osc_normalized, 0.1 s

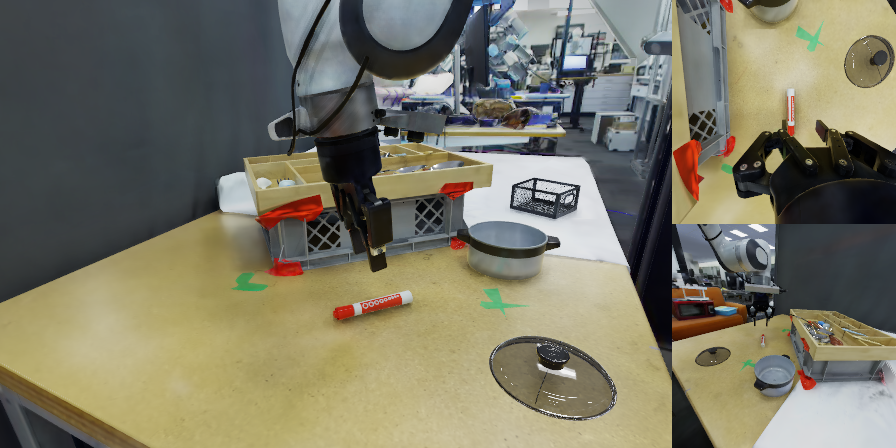R 599 186 92, -11 -13 -99, -85 52 2, 55. Camera 322 575 315, 61 -71 -35, -77 -64 -4

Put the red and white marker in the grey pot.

[0.002, -0.002, 0.000, 0.000, 0.000, 0.000, -0.26]
